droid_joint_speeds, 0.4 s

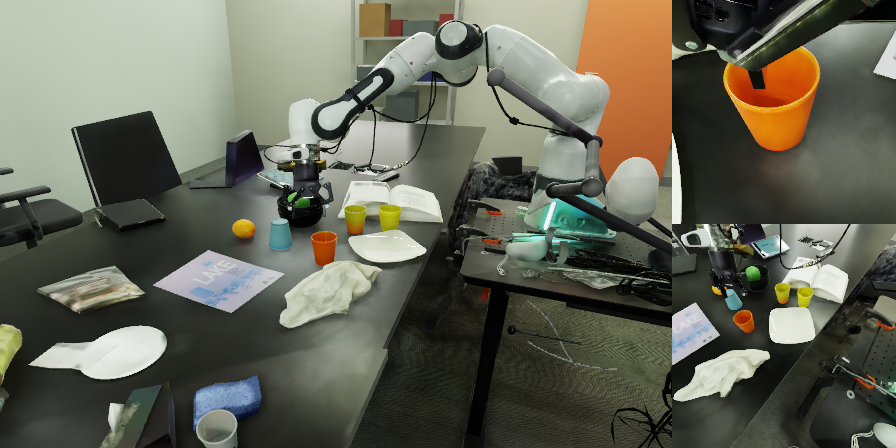R joints -21 61 39 -84 -23 126 -93, 661 170 123, -15 26 -95, 93 38 -5, 85. Camera 98 1264 614, 37 -85 -38, -92 -39 -1

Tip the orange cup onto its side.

[-0.17, 0.25, 0.16, 0.22, 0.31, -0.32, -0.19, 0.00]
